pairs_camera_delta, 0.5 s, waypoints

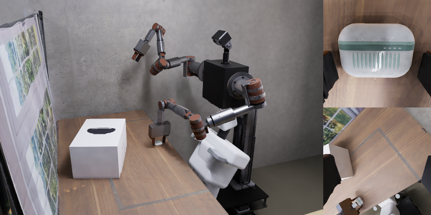R -198 -369 2176, -54 83 12, 25 2 97, 72. L -20 237 1949, -6 89 45, 88 -17 45, 72. Camera 915, 0 -94 -34

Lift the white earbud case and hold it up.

R: position x=+0 y=+0 z=+0 | L: position x=+0 y=+8 z=+3 rotation rx=+0.0 ry=+0.0 rz=-0.1
